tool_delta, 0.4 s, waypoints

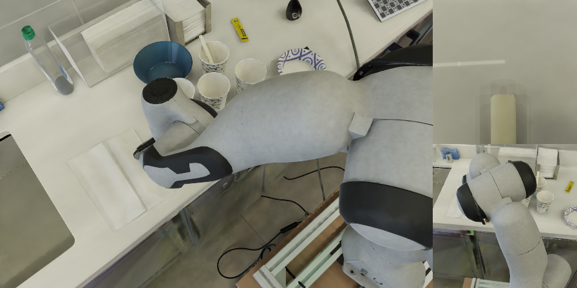R -105 765 360, 0 100 1, 80 0 60, 10. Camera 780, 1 89 45, 100 -1 0

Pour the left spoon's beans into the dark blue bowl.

R509506420500499479497
